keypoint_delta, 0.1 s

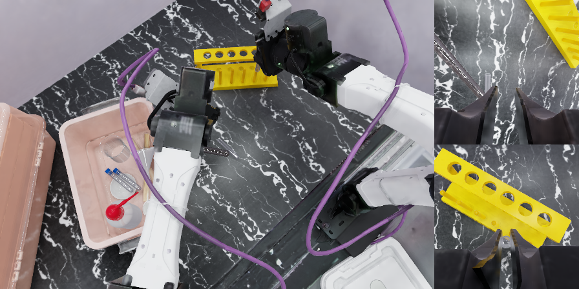R 104 626 426, -48 54 69, 82 1 57, 10. L -29 642 270, -9 83 54, 59 -39 71, 23. Camera 776, 0 95 30, 100 -1 0

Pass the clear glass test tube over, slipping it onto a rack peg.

R500493504510495511493494498 L516529499486512482487500489
